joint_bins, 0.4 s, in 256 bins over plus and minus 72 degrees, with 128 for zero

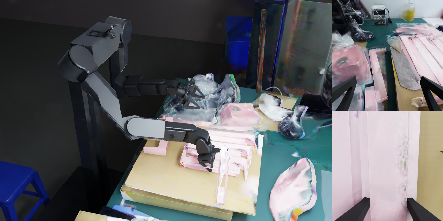R joints -48 6 53 -42 -46 -23 59, 597 -114 104, 30 2 -95, 8 -100 1, 37. L joints -4 -5 2 105 5 1 -32, 448 235 223, 94 2 -35, 1 -100 -1, 99. Camera 854 -1473 1361, -27 78 -56, 94 33 0

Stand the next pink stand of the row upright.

128 138 128 97 133 113 143 0 128 128 128 128 128 128 128 253
